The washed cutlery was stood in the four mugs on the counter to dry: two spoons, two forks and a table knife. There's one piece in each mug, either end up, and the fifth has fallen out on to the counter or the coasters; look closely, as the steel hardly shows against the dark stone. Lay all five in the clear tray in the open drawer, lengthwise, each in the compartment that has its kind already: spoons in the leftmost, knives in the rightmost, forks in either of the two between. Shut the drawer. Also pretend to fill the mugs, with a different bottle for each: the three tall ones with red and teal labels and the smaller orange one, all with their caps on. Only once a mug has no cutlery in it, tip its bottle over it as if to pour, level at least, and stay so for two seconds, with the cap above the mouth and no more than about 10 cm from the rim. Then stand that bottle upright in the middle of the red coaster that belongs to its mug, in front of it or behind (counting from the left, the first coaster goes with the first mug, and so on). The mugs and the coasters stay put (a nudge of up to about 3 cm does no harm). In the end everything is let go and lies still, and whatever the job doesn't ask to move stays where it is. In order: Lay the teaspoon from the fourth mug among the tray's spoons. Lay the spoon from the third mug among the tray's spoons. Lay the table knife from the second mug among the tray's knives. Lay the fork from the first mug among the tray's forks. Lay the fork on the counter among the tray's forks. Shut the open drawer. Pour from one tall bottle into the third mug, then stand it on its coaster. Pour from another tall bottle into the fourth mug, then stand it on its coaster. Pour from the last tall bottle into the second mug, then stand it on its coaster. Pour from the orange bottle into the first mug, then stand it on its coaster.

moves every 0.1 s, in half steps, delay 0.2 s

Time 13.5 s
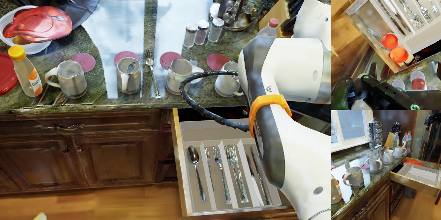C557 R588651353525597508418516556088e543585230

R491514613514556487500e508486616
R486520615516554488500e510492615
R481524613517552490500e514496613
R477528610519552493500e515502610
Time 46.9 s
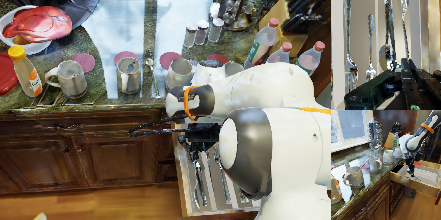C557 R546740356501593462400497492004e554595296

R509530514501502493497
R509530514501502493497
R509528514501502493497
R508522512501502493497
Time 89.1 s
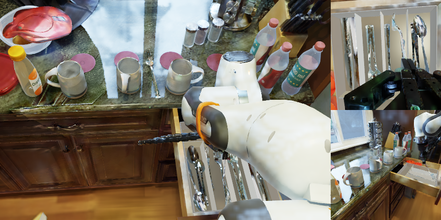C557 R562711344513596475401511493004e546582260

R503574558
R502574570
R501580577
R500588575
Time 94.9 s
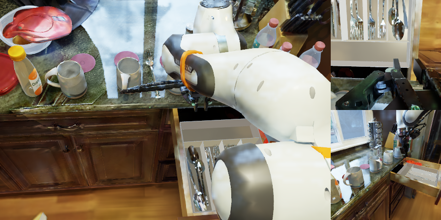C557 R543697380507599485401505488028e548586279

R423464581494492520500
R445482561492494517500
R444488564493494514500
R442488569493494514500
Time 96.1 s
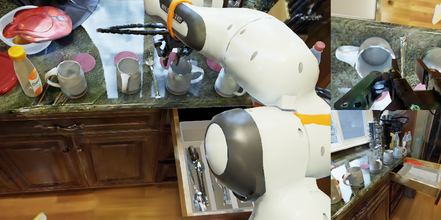C557 R521683408492599490403490478032e549596297

R463538586493502499500
R468536573493504499500
R474546561492504497500
R480548547492504497500
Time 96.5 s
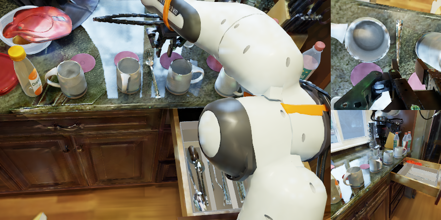C557 R515684417489599490404487476032e549603307

R485548538492504497500
R489544532494504496500
R491540524494506496500
R492534519494506496500
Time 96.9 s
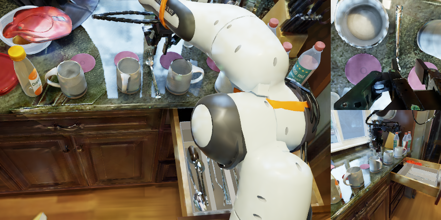C557 R512690425488599489404486476032e548612315

R492530517495504494500
R492530517495504494500
R493530514495504494500
R493532512493504494500
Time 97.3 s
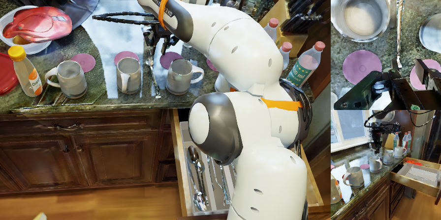C557 R511693427488599489404485477032e547616318

R496528511493504494500
R497522508495504494500
R498518505495504494500
R499516503495504494500
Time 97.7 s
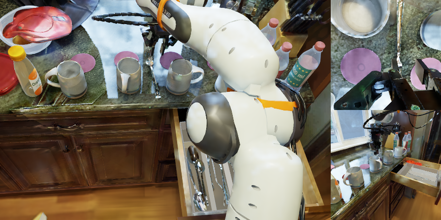C557 R510695429488599489404485476032e547618320

R498516501495504494500
R500516500495504494500
R499514503496504495500
R498508505
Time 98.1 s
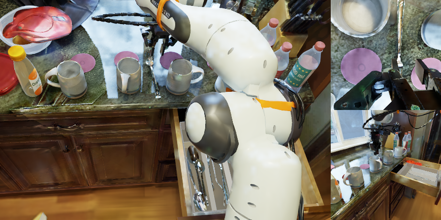C557 R511696429488599488404486477032e546619320

R500502504
R502498504
R503496501
R502496499
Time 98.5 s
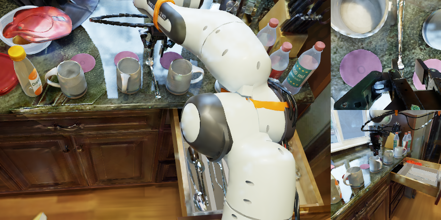C557 R510698429490599487403487479032e545622322

hold
hold
hold
hold
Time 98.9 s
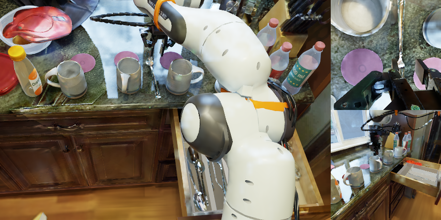C557 R510697430490599487403487479032e545622322

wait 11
R496526495
R491556491
R489562492
R490574494
R493578494
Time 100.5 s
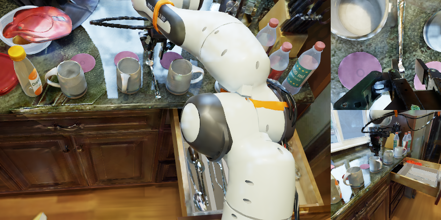C557 R510701428490598485403487478032e545622322

R495572498
R496564500
R496544506
R498530510
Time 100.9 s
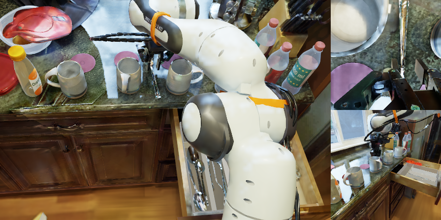C557 R508712426490598485403487478032e545622322

R498518514
R499510516
R499508516504502500468
R499508516504502500468
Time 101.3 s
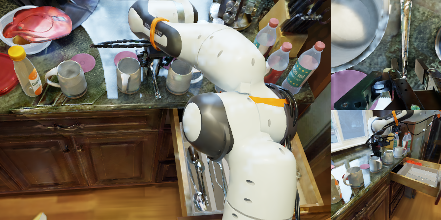C557 R508716425490598485403487478032e546622322

R499508516504502500472
R498508514504502500483
R498508510503500501493
R499508507503500501494
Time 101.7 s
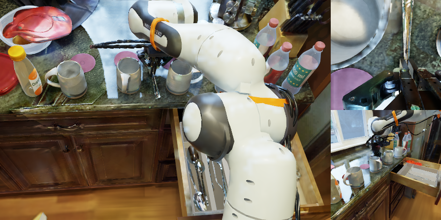C557 R508716426490599486403487478007e546622322

R500508504500500500494
R499508503
R499508503
R499508503
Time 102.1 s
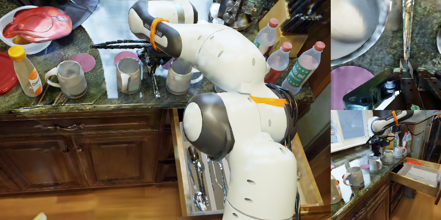C557 R508716426490599487403487478007e546622322

R499508503
R502496504
R503484505
R504456509
R508430512
R510402511
R512388507
R509410500
R506438495
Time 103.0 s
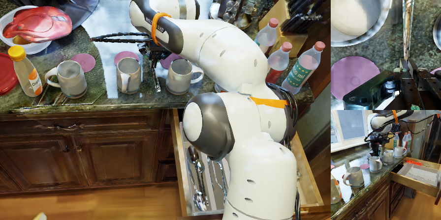C557 R509709429490599488403487479007e546622322

R504464489
R502476486
R502480486
R502480486
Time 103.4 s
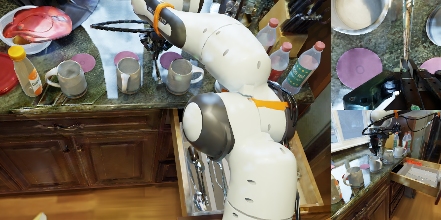C557 R509702431489599489403487479007e546622322

R502480490
R499484494
R498490496
R498496496
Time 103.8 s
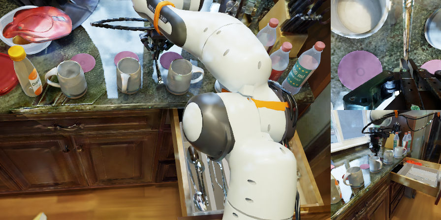C557 R510701429490599487403487479007e546622322

hold
hold
hold
R504500498
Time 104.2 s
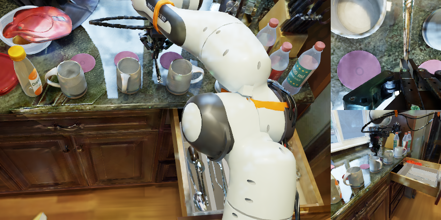C557 R509700429490599486403487479007e545622322

hold
hold
hold
hold
hold
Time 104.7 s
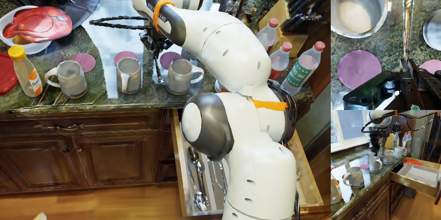C557 R510700429490599486403487478007e545622322

hold
hold
hold
hold
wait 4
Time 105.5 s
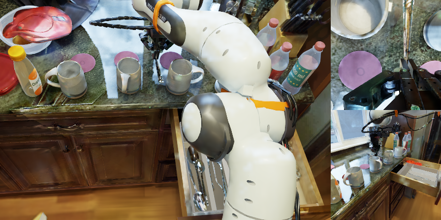C557 R510700429491599486403488478007e545622322

hold
R510460480503502501494
R522420457504504500494
R534412437504504500494
R543418422505504497494
R545438412505504497494
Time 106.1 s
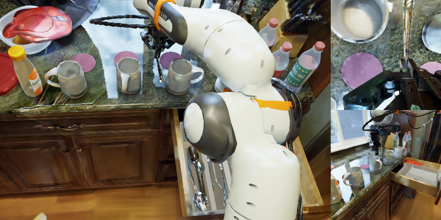C557 R511695427491599487403488479007e546617319

R532466427
R534484426
R538494427504502500494
R545496421506502499494
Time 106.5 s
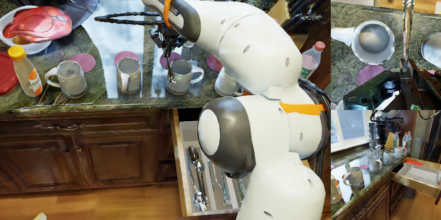C557 R518684416493599488402491481007e549604307

R536496436507502501494
R537498434507502501494
R538502431509502500494
R545506426508502498494
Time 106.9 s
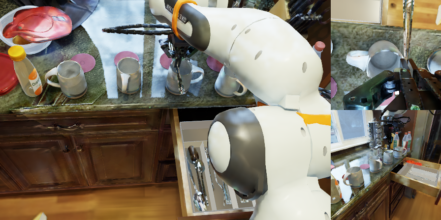C557 R526683406494599489402492482007e550595296

R534506440508500498494
R536510441508500498494
R541514443508500498494
R549518439511500499494
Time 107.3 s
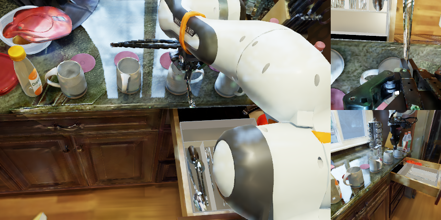C557 R533684396495599490401493484007e550589286

R539514453509500500494
R541518452508500498494
R541522452510500498494
R547528449510500498494
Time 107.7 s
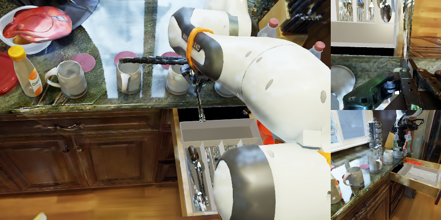C557 R541687386496600491401494486007e549586277

R536522459508500498494
R538526460508500498494
R542530462510500498494
R547536460510500498494
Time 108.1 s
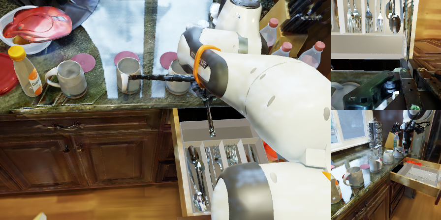C557 R549692378497600493401496487007e547584270

R538528469510498498494
R538530469508498498494
R541534470508498498494
R546540467510498498494
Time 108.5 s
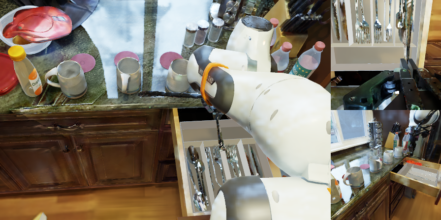C557 R557698370498600495401497489007e546583265

R538534478508498498494
R538536478508498498494
R542540480508498498494
R549546477508498498494
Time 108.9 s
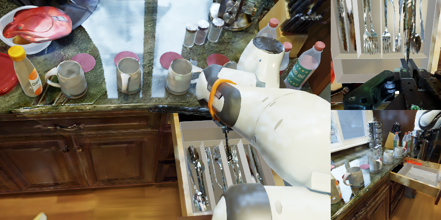C557 R565705363499600496401498490007e546582262

R539538484507496497494
R541540485505496497494
R542544487505496497494
R550554485505496497494
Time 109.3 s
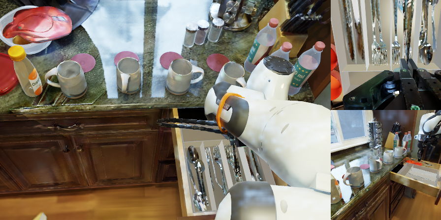C557 R572712357499600497400499491007e547582261

R543546493505496497494
R542556496504494498494
R541566498504494498494
R542572500501494497494
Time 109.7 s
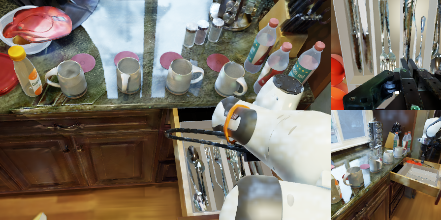C557 R578718351499600498400499492007e548582262

R531584501501494497494
R520588504499492498494
R511580508499492498494
R506572517498492496494
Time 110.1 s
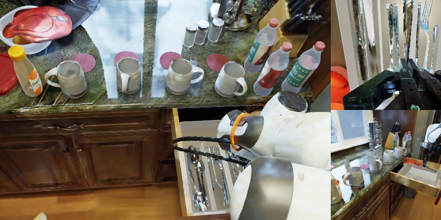C557 R583729346499600498400499493007e552583268

R507562523498494496494
R505552529
R504544531
R506532535
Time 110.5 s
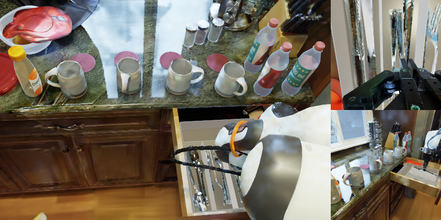C557 R584738344499600496400499490007e557585275

R504528536
R505524538501498497494
R504526536
R502526537
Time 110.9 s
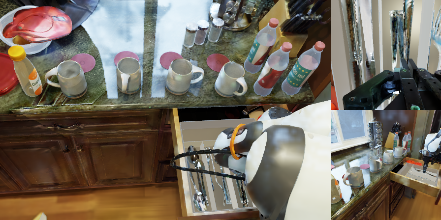C557 R584743343499600495400499490007e559587279

R502528537499498498494
R502526537
R500520538
R500514538
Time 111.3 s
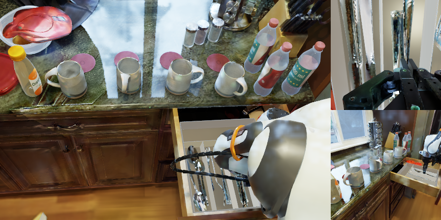C557 R584745343500600494401499490007e561588281

R500510538
R499508536
R499508536
R497508530
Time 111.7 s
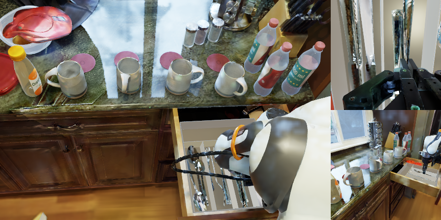C557 R585747343500600493400499490007e562589283

R495508522
R495506513
R495502504
hold
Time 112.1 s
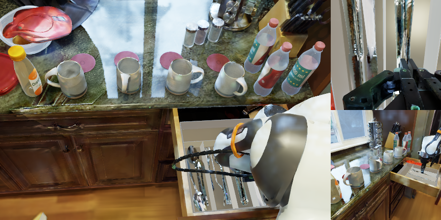C557 R585747348501600494401500489007e563590285

R499496498
R501496497
R501496497
R501496497
R501496497
R501496497
R501496497
R501496497
R501496497
R501496497
R500496496
R500498496
R499500494
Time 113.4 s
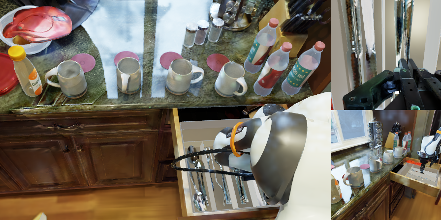C557 R584748349500600495401500489007e563591286

R499500494
R500500496
hold
hold
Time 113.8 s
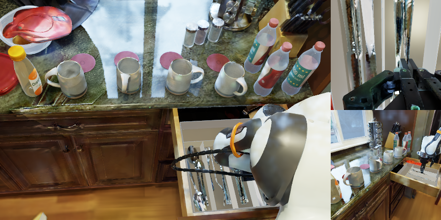C557 R584748348501600495401500489007e563590286

hold
hold
R500500500500500500515
R500500500500500500515
R500500500500500500514
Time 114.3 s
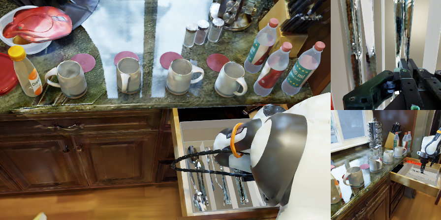C557 R584748348501600495401500489007e563590286

hold
hold
hold
hold
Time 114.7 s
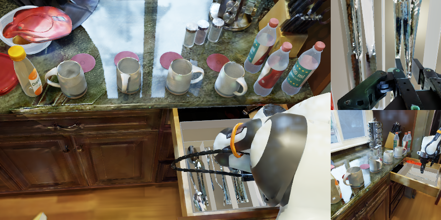C557 R584747348501600495401500489022e563590285

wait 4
R500490500
R500476500
R500440500
R499406498
R515402475498500501493
R532410456499498503493
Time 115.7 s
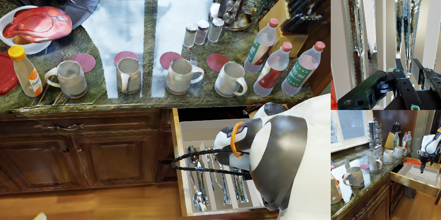C557 R585744349501600495401501490022e561589283

R543428437499498503495
R549444426502500504494
R551454425504500505493
R549456426505500506500
